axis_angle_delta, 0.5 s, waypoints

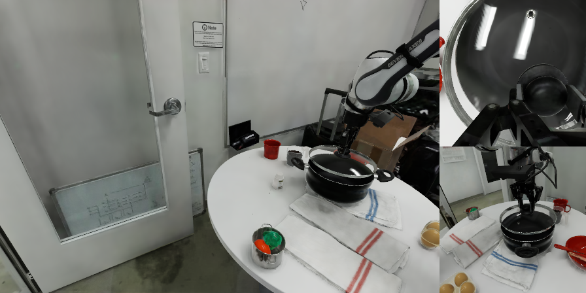R 647 -126 186, 1 1 -100, -10 99 1, 46. Camera 329 711 578, 72 -52 -45, -58 -81 1

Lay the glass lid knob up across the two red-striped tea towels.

position: -0.6 0.1 1.5; rotation: -0.41 0.91 0.04 0.6; gripper: 0.5
